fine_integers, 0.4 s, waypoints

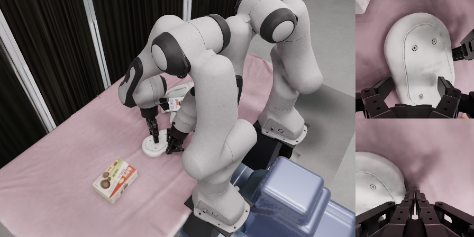R 252 199 25, 17 33 -93, -90 45 -1, 3. L 350 189 25, -37 22 -90, -77 47 43, 68. Camera -231 731 1086, 41 -50 -76, -76 -65 1
25212,19943,2521,-14748,23785,2771,338,34966,18902,2463,14081,-24984,-5637,6768

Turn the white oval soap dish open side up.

25178,20042,2450,-14886,23676,2851,336,33912,19249,2457,14110,-25005,-5627,6766
